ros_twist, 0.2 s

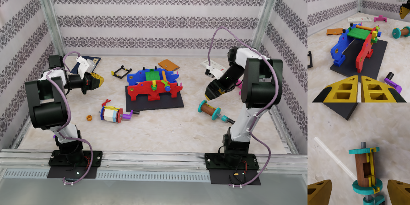R 256 -257 119, 12 38 -92, 67 -71 -21, 64. L 267 225 188, 49 -82 -30, -86 -51 0, 0. Camera -534 -14 820, 73 2 -69, 2 -100 0

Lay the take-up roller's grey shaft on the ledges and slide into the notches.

right_twist: {linear: {x: 0.000, y: -0.014, z: -0.046}, angular: {x: -0.14, y: 0.00, z: 0.15}}
right_gripper: {position: 0.064}
left_twist: {linear: {x: 0.000, y: 0.000, z: 0.000}, angular: {x: 0.00, y: 0.00, z: 0.00}}
left_gripper: {position: 0.000}
